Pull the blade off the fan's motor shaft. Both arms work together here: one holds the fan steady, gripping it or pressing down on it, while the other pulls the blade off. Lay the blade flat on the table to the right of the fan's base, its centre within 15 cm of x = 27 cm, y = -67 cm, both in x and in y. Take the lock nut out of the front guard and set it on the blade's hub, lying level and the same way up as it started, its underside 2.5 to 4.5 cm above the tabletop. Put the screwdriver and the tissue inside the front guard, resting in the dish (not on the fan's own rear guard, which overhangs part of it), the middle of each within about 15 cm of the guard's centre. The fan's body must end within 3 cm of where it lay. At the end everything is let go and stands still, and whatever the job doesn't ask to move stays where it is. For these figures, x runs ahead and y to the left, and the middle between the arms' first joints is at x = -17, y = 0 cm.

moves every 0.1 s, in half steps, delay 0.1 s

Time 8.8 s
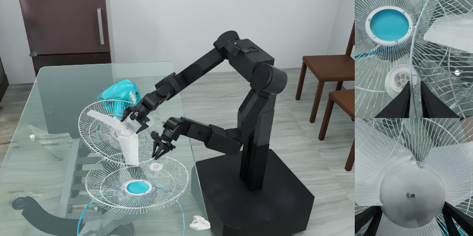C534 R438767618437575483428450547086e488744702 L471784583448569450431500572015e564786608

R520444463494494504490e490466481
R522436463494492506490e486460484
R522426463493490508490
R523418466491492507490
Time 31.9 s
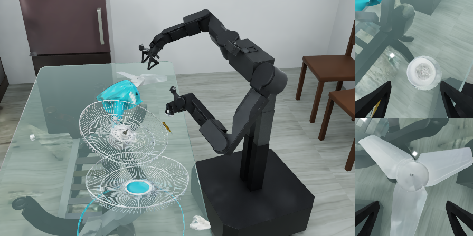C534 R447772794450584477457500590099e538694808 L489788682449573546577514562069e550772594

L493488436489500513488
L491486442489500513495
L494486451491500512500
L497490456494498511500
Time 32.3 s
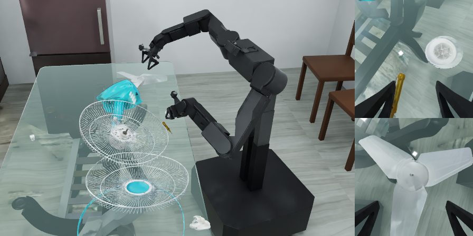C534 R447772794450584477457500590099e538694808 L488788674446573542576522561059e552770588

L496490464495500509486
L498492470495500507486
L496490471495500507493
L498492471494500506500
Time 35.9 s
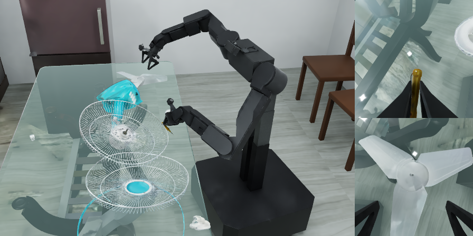C534 R447772794450584477457500590099e538694808 L480795669440570539574531560012e553769586

L500512513499502497489
L500514513499502497489
L500512513
L500514513
L500512511
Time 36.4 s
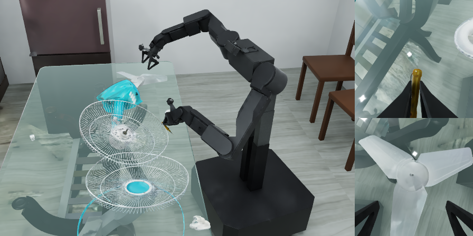C534 R447772794450584477457500590099e538694808 L479795670440569540574531559012e552769586

L502510505
L502508501
L500506500
L500504500
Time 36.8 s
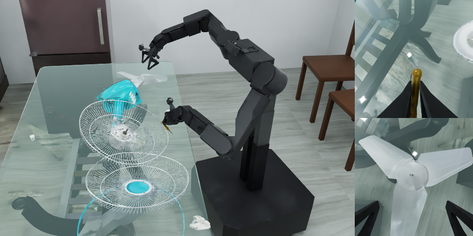C534 R447772794450584477457500590099e538694808 L479795671440569540575532559012e552769587

hold
L501504498
hold
R505502485499496502500 L503478497
R511502470497494501500 L505454498
R519502460497492501500 L509430486502500501490
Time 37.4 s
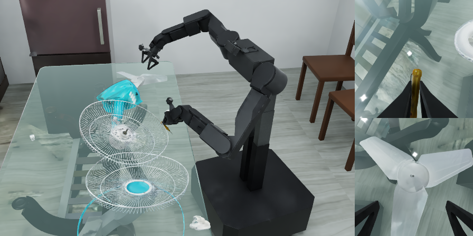C534 R447772790450583474456501590099e538694808 L480795670443573537576530558011e551767586

R521502461499492502500 L511412476506500502490
R524502464500492500500 L506396466506500506490
R526506458500490500500 L503402450504498506490
R527506454500488500500 L511412446505500504490
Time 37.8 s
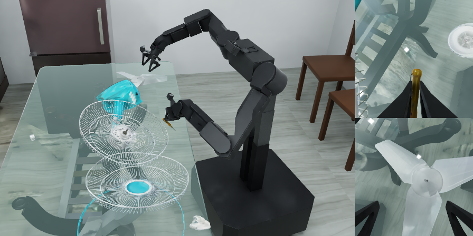C534 R449771783449581471452501588099e539694808 L483784665446575537577526559011e551764582

R530508451498488499500 L512418443505498504490
R525510473500494500500 L505434457504498506490
R527512473501494498495 L504442455504500506490
R529510466501492498495 L508446441504500501490
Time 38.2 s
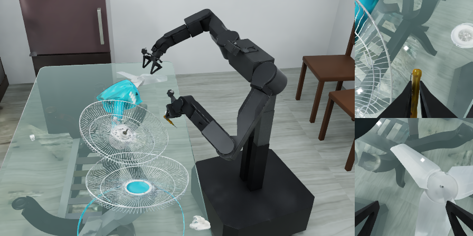C534 R452771774450580467446502584096e540693808 L485776656449577539578522559011e553759573

R532510452501488498500 L502440418503496503490
R527510467501492498500 L499448444502496505490
R524512468501492498500 L498458446502498505490
R528512463500492500500 L502462441504500501490
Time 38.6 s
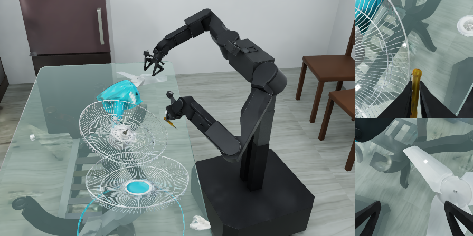C534 R455771766450579463442501581094e540693808 L486771646452578540579518559011e557753566

R531512450500490500500 L495462409501494503490
R529512466501492496500 L493464436500496506490e525458454
R527514465499492497500 L493476438501494504490e523460459
R528514459501492498500 L495482432500498500490
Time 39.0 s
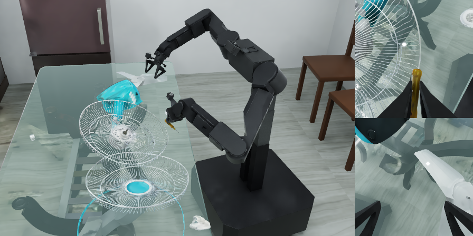C534 R457771760450578461439501579094e540693808 L486767636451577541578518560011e562748559

R536516447501490498500 L492488410499496497490
R529516460499492497500 L490484435500494500490
R531518460499490496495 L487480436499492502490
R531520456501490496495 L490478433502498501490
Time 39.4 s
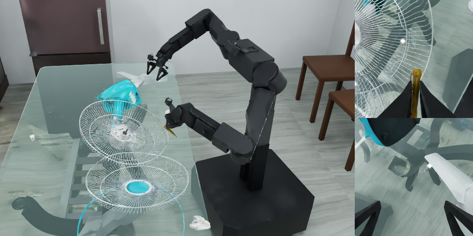C534 R461771752451577459436500577091e539694808 L486769623456580541580514559011e567742553

R536522441499488497500 L487478406502494501490
R531522450498488495500 L487478425499490502490
R534522453499488496500 L490480435500492500490
R532522454501490498500 L492478435
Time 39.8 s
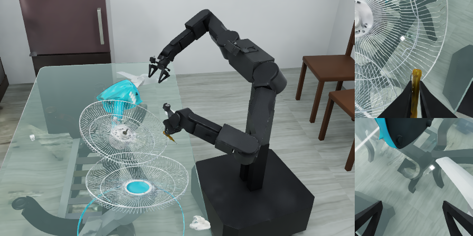C534 R463771746451576457433500574089e538694808 L485769613458581541579511560011e570739550

R543524439498486495500 L487480408500494500490
R535522451498488495500 L490480426500490500490
R535520457499488497500 L488478434499492502490
R537522456501488498500 L492478433502498501490
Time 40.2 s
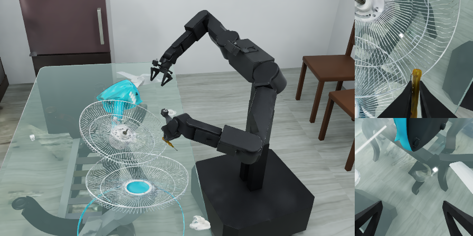C534 R468772737453575453429500570089e535696807 L484769600461583541580508560011e572735548

R546526442499484496500 L487478408503492499490e515482488
R538522454498486495500 L490480428500492500490e514490490
R538522460497488497495 L489480436502492501490
R540524461499488497495 L495480432
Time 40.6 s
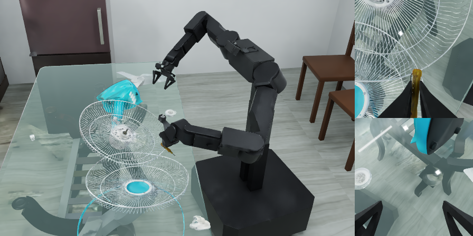C534 R471773730455574449425499566087e533697806 L483769590463583542579505561011e573733547

R553528447499484496500 L490478409500494500490
R541522457499486497500 L494482430500492500490
R545522463497486497500 L490486435500492500490
R548526466499486497500 L494496434501498496490
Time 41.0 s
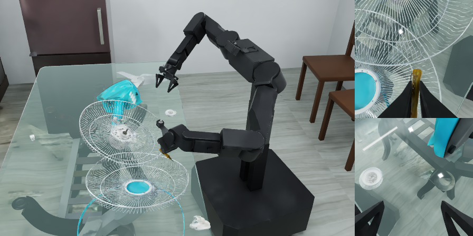C534 R476775723458572445420498560085e530699805 L482768577464584541579503561011e572729546

R560532458498484495500 L485498418501492496490
R546524466498488495500 L486494446503492499490
R544526467499490496500 L482518472
R543528462499488497500 L478542484
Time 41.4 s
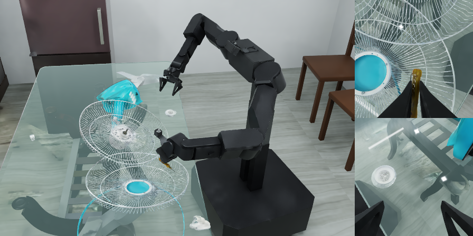C534 R483778717461571442416498554085e527701804 L481773563466586539577501563011e569728547

R559532449498484495500 L473552480504500499490
R550530454497488497500 L473548486
R544526461498490495500e482536491 L475544497505494504490
R537524469499492496500e486534493 L478530509504498506490
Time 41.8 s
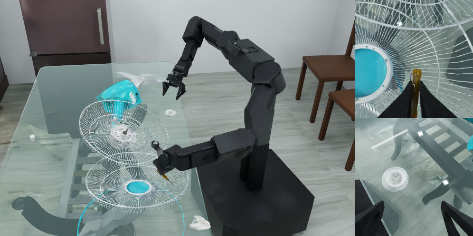C534 R490783711465572440413499549085e523705802 L477784560467586539577501564011e563731550

R525512471497494497500 L485528512
R520506475498494499500 L484520514505500504490
R516510478 L485512512
R516510478 L488510510
